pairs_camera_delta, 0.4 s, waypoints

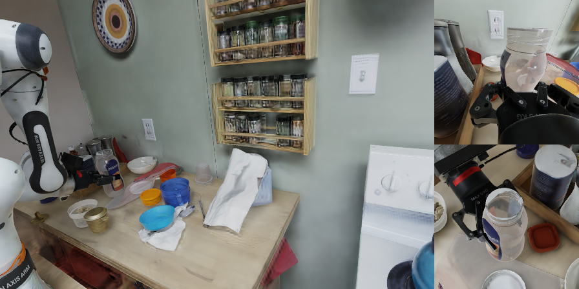R -433 128 1053, 65 -7 76, 76 13 -64, 72. Camera 516, -10 -94 -34

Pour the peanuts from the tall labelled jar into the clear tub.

position x=+0 y=+0 z=+0 rotation rx=+0.2 ry=+0.0 rz=+0.2 grip=+15
